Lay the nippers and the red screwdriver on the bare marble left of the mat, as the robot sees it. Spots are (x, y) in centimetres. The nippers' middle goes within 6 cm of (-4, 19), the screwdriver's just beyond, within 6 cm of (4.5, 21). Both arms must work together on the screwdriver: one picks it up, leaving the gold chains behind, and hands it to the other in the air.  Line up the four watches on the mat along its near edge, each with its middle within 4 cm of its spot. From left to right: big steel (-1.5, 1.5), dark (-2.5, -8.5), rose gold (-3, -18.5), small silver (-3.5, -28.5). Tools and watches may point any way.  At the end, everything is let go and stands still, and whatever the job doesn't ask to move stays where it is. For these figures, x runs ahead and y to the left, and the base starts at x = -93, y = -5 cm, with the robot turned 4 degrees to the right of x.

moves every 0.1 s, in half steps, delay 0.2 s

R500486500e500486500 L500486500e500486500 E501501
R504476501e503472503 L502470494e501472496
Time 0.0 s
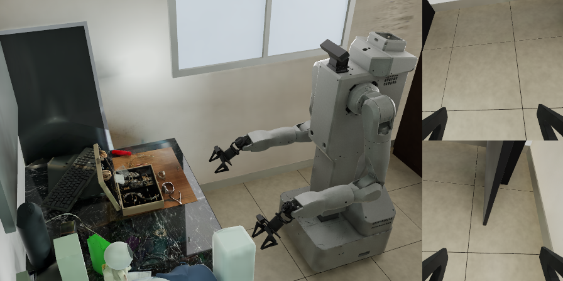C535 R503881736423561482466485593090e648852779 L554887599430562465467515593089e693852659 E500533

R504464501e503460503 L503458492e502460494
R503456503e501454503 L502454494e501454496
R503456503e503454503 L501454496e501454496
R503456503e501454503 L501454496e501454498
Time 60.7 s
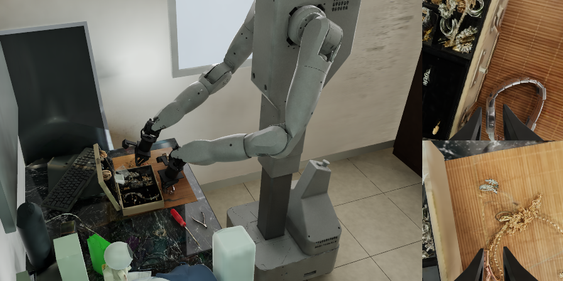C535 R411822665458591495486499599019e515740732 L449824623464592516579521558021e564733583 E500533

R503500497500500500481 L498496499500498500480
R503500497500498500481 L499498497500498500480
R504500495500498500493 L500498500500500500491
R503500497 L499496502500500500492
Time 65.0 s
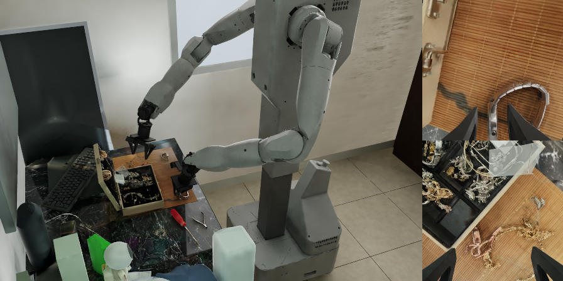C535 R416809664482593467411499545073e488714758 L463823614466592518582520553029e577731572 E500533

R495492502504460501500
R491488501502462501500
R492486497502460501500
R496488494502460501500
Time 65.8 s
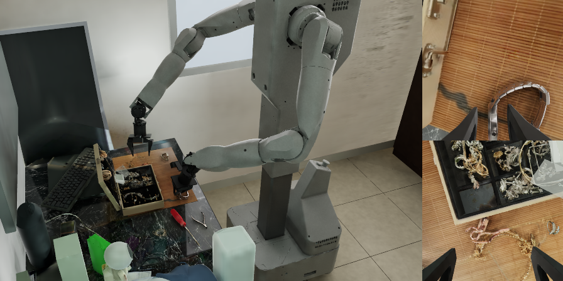C535 R418809665503594466401499489073e479704753 L463823614465592518582520553029e577731572 E500533

R500514494500488500500
R516530503503492497500
R516528503503492497500
R504518499
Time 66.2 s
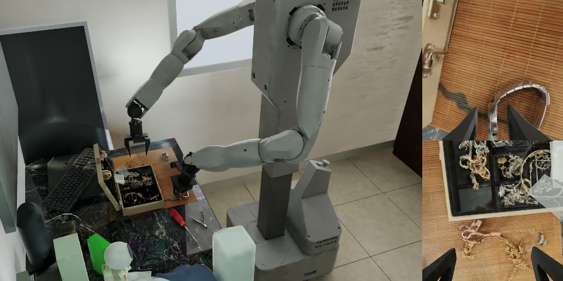C535 R416810664506594467403498477073e479705749 L463823614465592518582520553029e577731572 E500533

R503514499e513518488
R503514499e514518490
R508514501
R513514507
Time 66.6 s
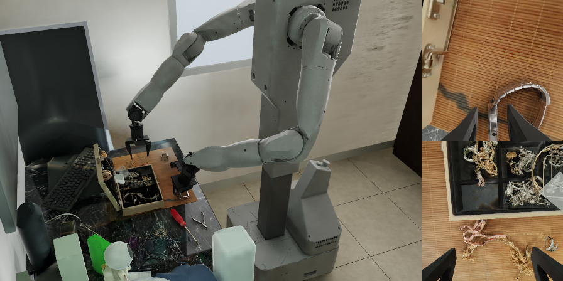C535 R415811663506594466403497476073e481707747 L463823614465592518582520553029e577731572 E500533

R508504503
hold
hold
hold
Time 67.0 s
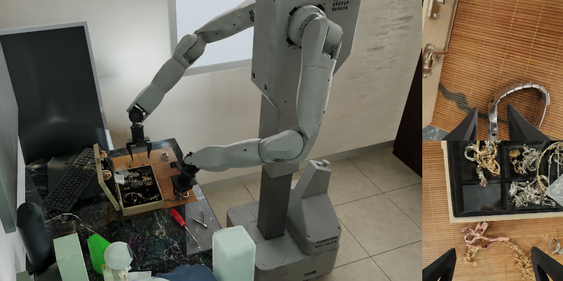C535 R417814664507594467403499475073e482709746 L463823614465592518582520553029e577731572 E500533

R504506499500498500500
R507512498500494500500
R509528499501492498500
R513542498501492498500
R514548496501492498500
R516550497501492498500
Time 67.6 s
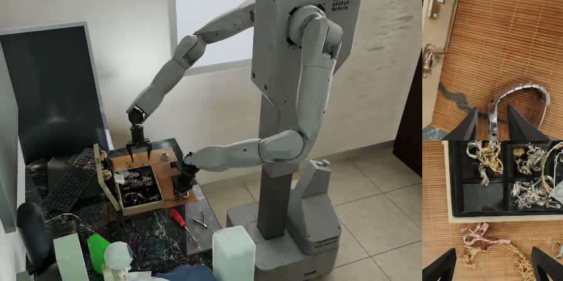C535 R417818664509594467404499471073e482710743 L463823614465592518582520553029e577731572 E500533

R510536497
R505524498
R503510497500500500460e510512489
R499504502500502500460
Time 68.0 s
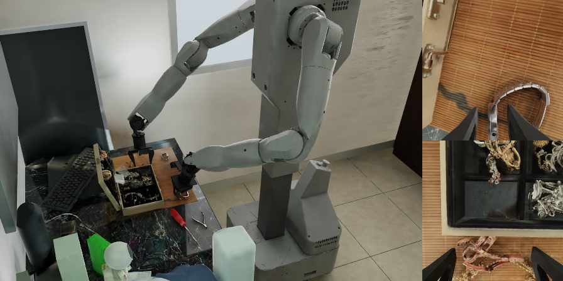C535 R419825663511594468405500468073e484713737 L463823614465592518582520553029e577731572 E500533

R504502501498502499460
R504504506500500500460
R502502505502500501460
R502502505503500499460
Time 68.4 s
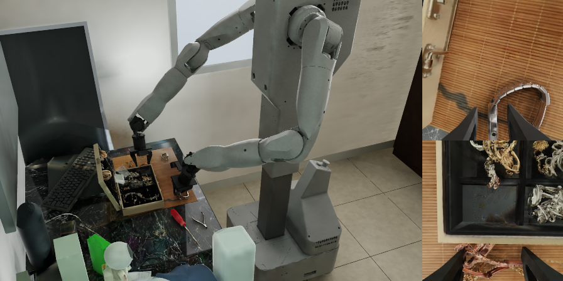C535 R419825663510594467405499468054e485715736 L463823614465592518582520553029e577731572 E500533

R502490507
R500478506
R497448509
R490422509
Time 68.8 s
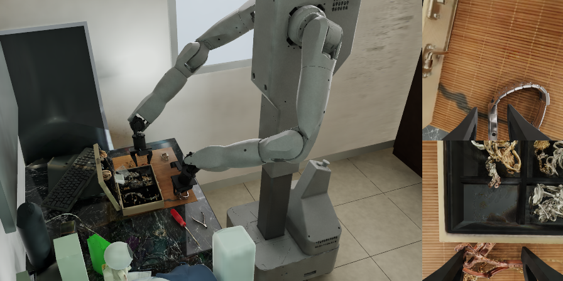C535 R421824664512594468405501468054e484713740 L463823614465592518582520553029e577731572 E500533

R487420508
R479430505
R485460499
R498482495
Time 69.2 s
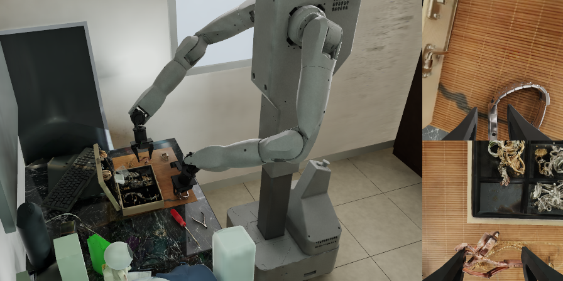C535 R419814666511594469405500468054e483710747 L463823614465592518582520553029e577731572 E500533

R501490492
R501492492
R499494496
R499494496
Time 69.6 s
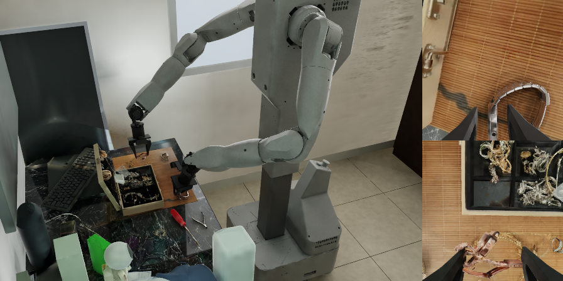C535 R418811666510594468405500468054e481708749 L463823614465592518582520553029e577731572 E500533

R499494496
R499494497
R499496496
R501496498
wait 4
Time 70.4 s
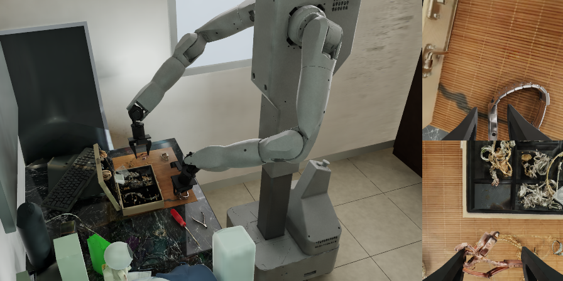C535 R419811665511594468405500468054e482708750 L463823614465592518582520553029e577731571 E500533

R515498499 L500482500
R530496498500498500490 L500468500
R554496498497496501490 L504452489
R569502503499496502490 L510444472
R575506509500494500490 L509444456
R569518507 L514450443
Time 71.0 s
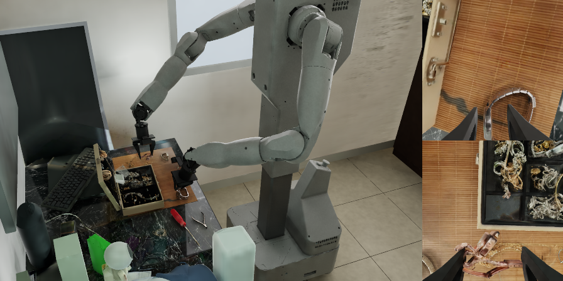C535 R428810663511594467406499466054e483708754 L464816616466592520583520552029e579729569 E500533

R563526503500496500490 L522456438
R563532501502494501490 L528460431
R544522501 L520476448
R527526501e516518502 L520478448
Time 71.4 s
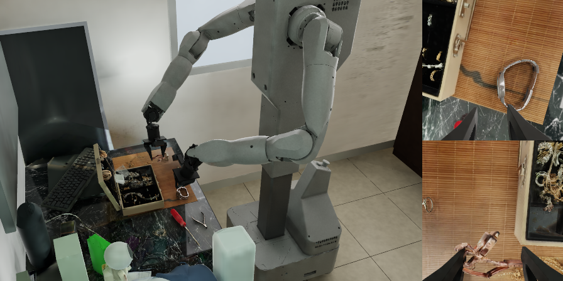C535 R440814663512594468407499463054e486710760 L468808605465592519583520552029e583724561 E500533

R515534501 L524474445
R515544499 L528466440
R518536498 L524474445
R513524498 L522480442
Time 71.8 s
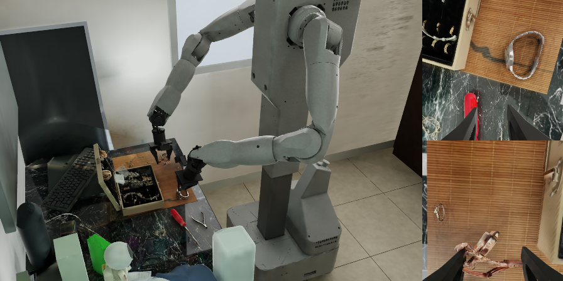C535 R444820663512594468407499463054e488713760 L471802597465592520583521552029e588719555 E500533

R502512501 L522482457
R495510502 L521482465
R494506500 L519484471e523488489
R496504499 L514486473e522490493
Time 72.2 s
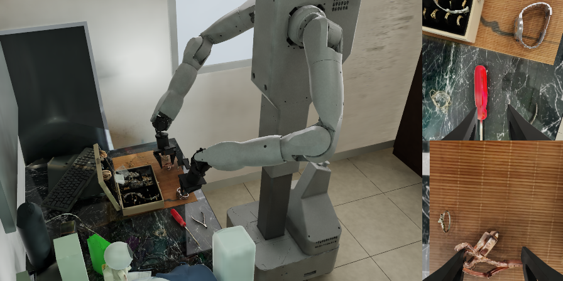C535 R447825664513594469407501462054e490716758 L474799586465592518582521552029e593714550 E500533

R498504499 L513492481
L515496482
L514496486
R496498501 L511494487
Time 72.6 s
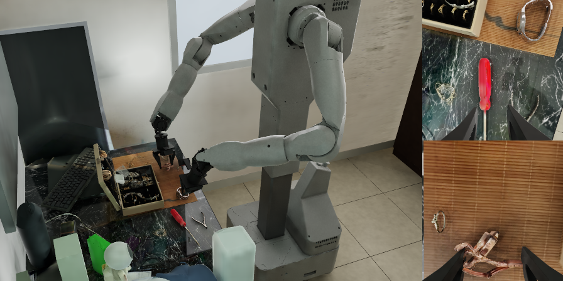C535 R447825663513594468407500462054e490716758 L475796582465592518582521553029e595713549 E500533

R496498501 L511494487
R496498501 L509492486
L507494487
R497500501500498500518 L505496493
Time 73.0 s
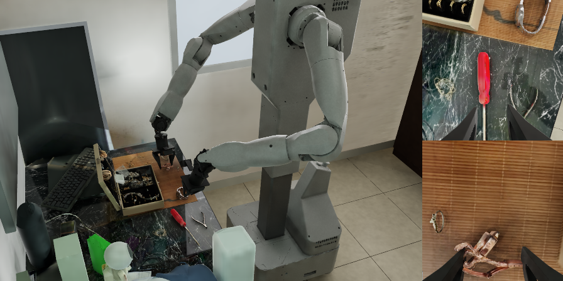C535 R446825663513594468407500462054e490716757 L477796580465592518583521552029e596712548 E500533

R499500502500498500518 L503498499
R501500503500500500517
R504496499 L504498501
R503496499 L504498501
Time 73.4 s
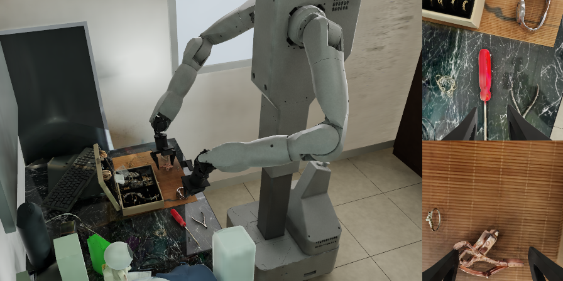C535 R446826663512594468408499462070e490716757 L477796579465592518583521552029e597711547 E500533

R501496498
hold
hold
hold
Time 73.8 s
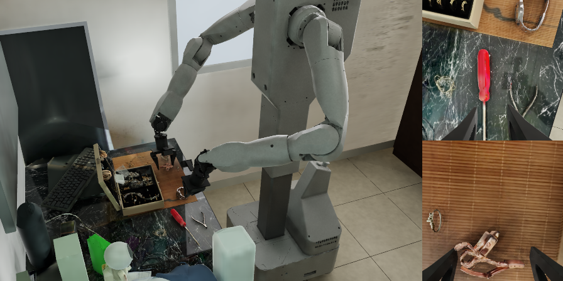C535 R446826663512594468408499462070e490716758 L478796579465592518583521552029e597711547 E500533

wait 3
R500484500
R500472500
R492452493500502500500
R481436483500506500500
R456424455499512502500
R442424435499514502500
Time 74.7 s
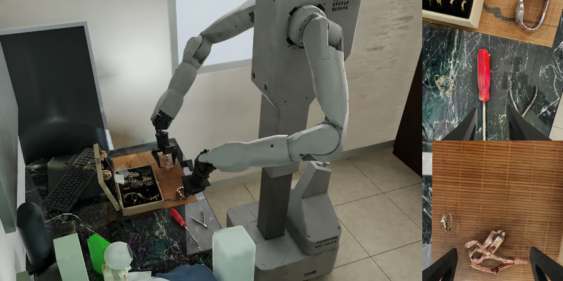C535 R447820663513594469407500463070e488714758 L478796579465592518583521552029e597711547 E500533

R446446426499514502500
R454466425498512499500
R459478430498512499500
R474486455501508498500
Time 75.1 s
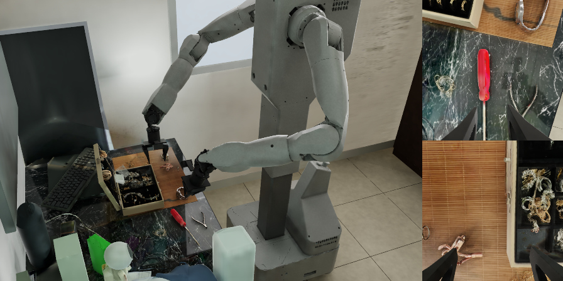C535 R435808650508594467404498473070e485712752 L478796579465592518583521552029e597711547 E500533

R474488455501510498500
R463486449501512498500e501506437
R451484440502514501500
R473484444500508500500
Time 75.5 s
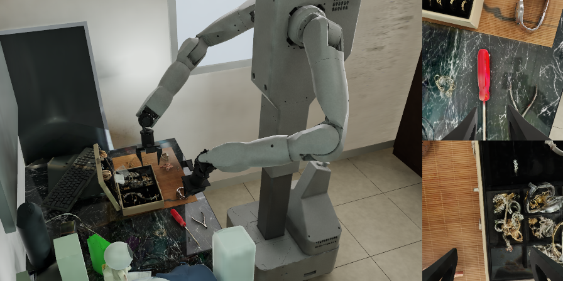C535 R428807642506594467402500480070e484712740 L478796579465592518583521552029e597711547 E500533

R482494449500506500500
R477498456498508499500
R470500466500510500500
R477496469500508500500
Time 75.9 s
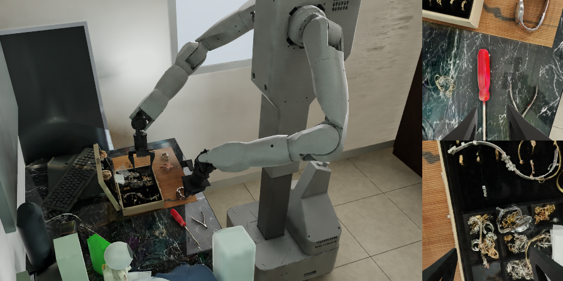C535 R422806632504594467401499486070e484712729 L478796579465592518583521552029e597711547 E500533

R487494476
R489496477
R489502483
R489506490500504500500
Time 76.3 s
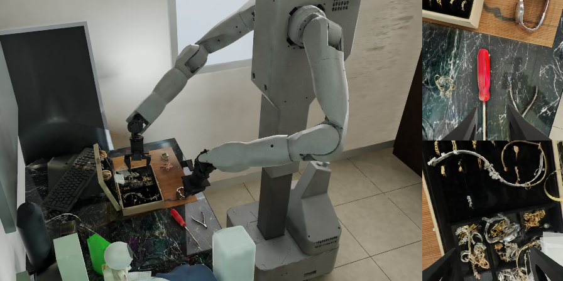C535 R419806628502594467401499490070e485712721 L478796579465592518583521552029e597711547 E500533

R492504487
R495502485
R497506490
R498506493
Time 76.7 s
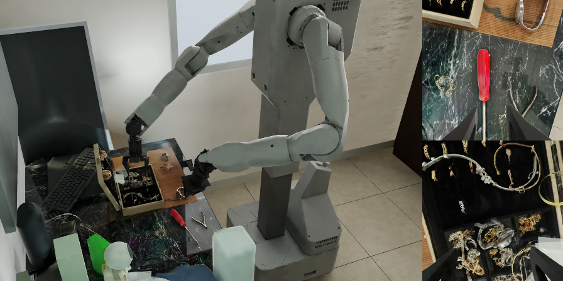C535 R418808627502594467400499491070e485712717 L478796579465592518583521552029e597711547 E500533

R499504496
hold
hold
hold
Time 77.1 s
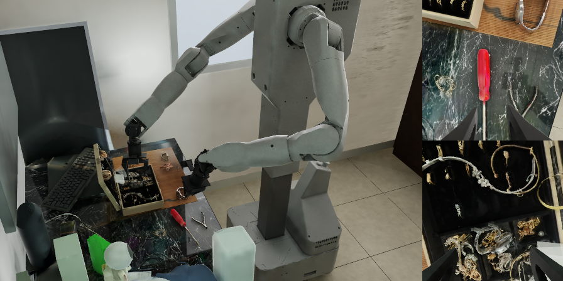C535 R417809626502594466400499491070e486712713 L478796579465592518583521552029e597711547 E500533

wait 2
R500512500
R498524499501496498500
R499544497501494498500
R503556492501492498500
R507544487
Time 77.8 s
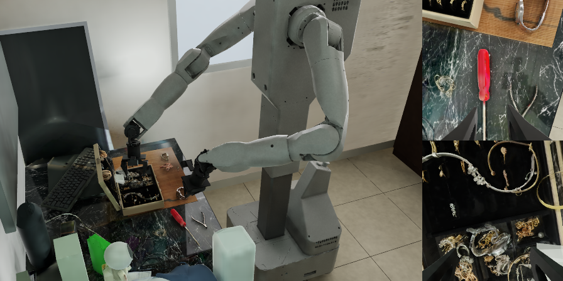C535 R415815627503594466401499489070e489713705 L478796579465592518583521552029e597711547 E500533

R512532485e527510435
R503520492500498500460e514510465 L497502497
R501514504500502500460 L499506496
R498506506502500501460
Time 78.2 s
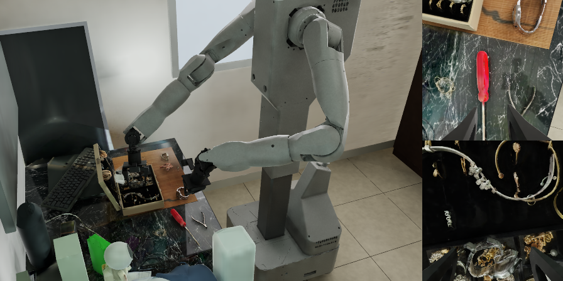C535 R417820624504594466401500487057e493714696 L478795580465592519583521552029e598712546 E500533

R493502508500502500460e501500496
R495504509502502501460
R503506499500500500460
R502492501e482504540
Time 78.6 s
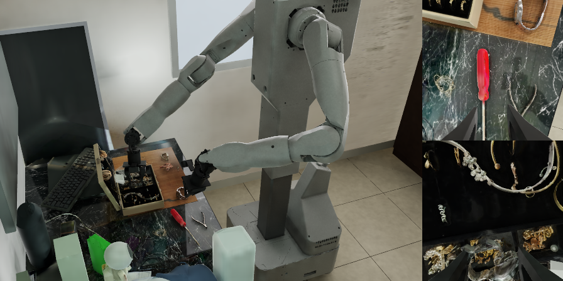C535 R416819625504594466401499488047e493714696 L478795579465592519583521552029e598712546 E500533

R497472501
R494444506
R484424516
R478432514
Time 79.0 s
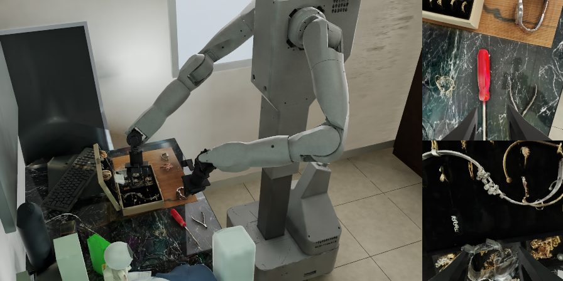C535 R420816624505594467401501486047e490714704 L478795579465592519583521552029e598712546 E500533

R479442505
R486466497
R492482493
R491490495
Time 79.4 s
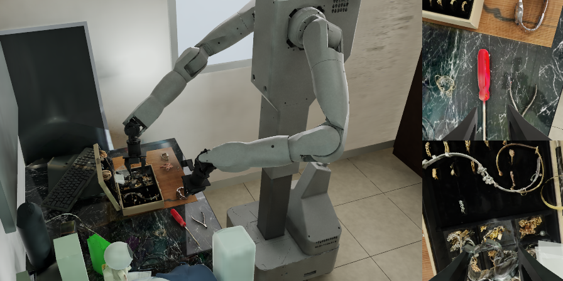C535 R418807626505594467401500487047e485713716 L478795579465592519583521552029e598712546 E500533

R491492497
R492496499
R496500501
hold
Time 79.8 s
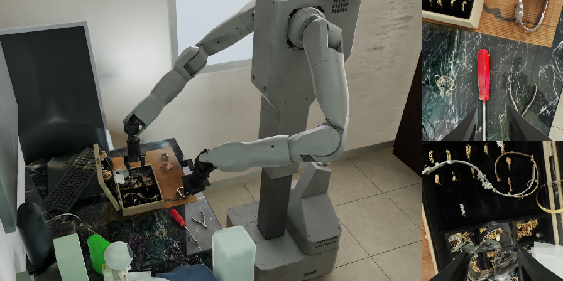C535 R417806626504594466401500487047e484712716 L478795579465592519583521552029e598712546 E500533

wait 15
R500504500
hold
hold
R511504504
R525506509
R548506515498502499490
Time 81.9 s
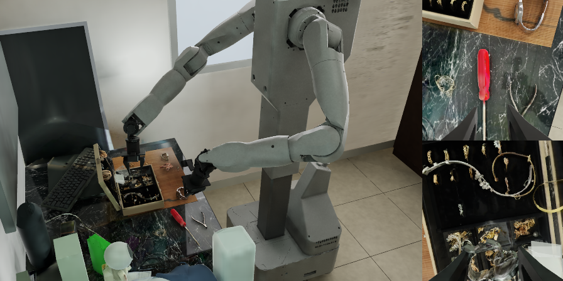C535 R418804625504594466401499487047e484713720 L478795579465592519583521552029e598712546 E500533

R564516529501506498490
R555518530
R556518528
R562512522499504502490
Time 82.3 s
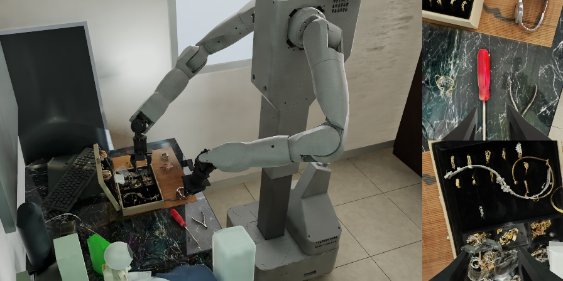C535 R428806628504594466401500488047e485716728 L478795579465592519583521552029e598712546 E500533

R575504516
R555508519501502498490
R555520526501504498490
R559522525
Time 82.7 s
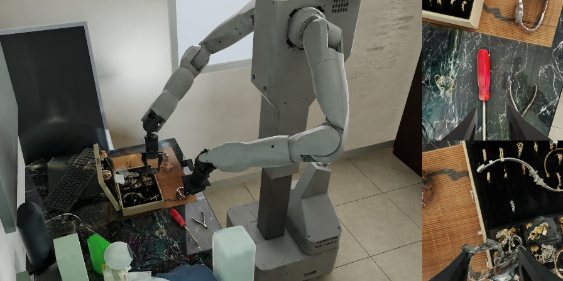C535 R439805631503594466400499490047e488720739 L478795579465592519583521552029e598712546 E500533

R577522523499504497490
R557522520
R551534518
R543540515500504500490
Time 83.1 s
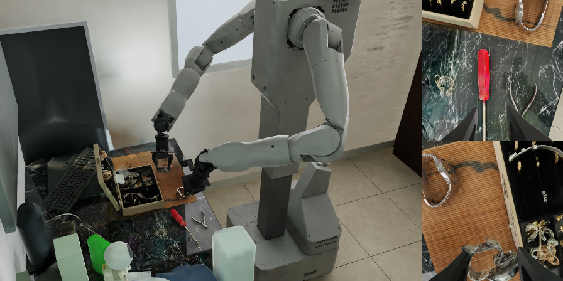C535 R451809635502594466400500493047e493724746 L478795579465592519583521552029e598712546 E500533

R540536512
R533530509
R526532509
R515530505
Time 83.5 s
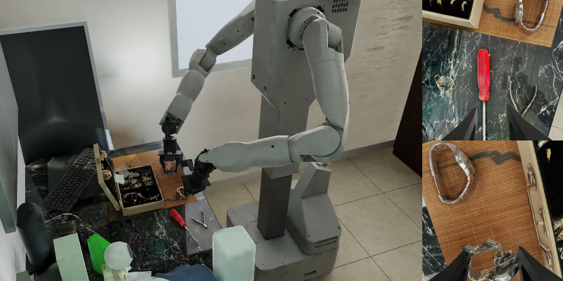C535 R457814636501594465400499495047e497727749 L478795579465592519583521552029e598712546 E500533

R511530504
R508526503
R508522501
R509520499
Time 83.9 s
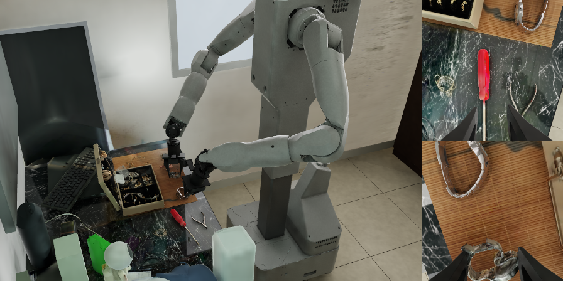C535 R459819638501594466400499495047e499729749 L478795579465592519583521552029e598712546 E500533

R506522500
R504522499
R503518499
R503512499500502500522
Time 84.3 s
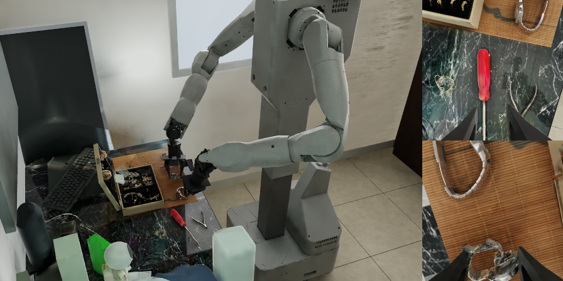C535 R459821638501594466400500495047e500730749 L478795579465592519583521552029e598712546 E500533

R503508499500500500522
R504508499500500500520e494498500
R502506501
R501506503
